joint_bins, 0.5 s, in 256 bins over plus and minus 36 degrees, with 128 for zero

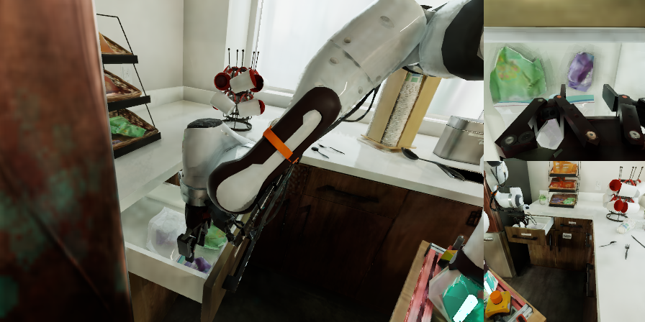R joints 37 38 -1 -106 -1 146 10, 517 386 -86, 2 1 -100, -45 89 0, 56. Camera 152 653 389, 61 -67 -42, -69 -71 12

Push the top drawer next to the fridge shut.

128 127 128 128 128 127 128 160
